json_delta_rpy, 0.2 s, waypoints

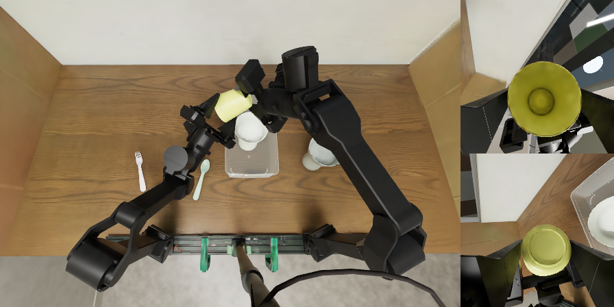R 371 -6 326, 51 62 -59, -29 -53 -80, 57. L 360 40 299, 78 -56 27, 7 51 86, 86. Camera 62 31 788, 32 -1 -95, 0 -100 0

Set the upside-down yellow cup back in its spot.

{"right": {"grip": 0.55}, "left": {"position": {"x": 0.1, "y": 0.1, "z": 0.0}, "grip": 1.00}}
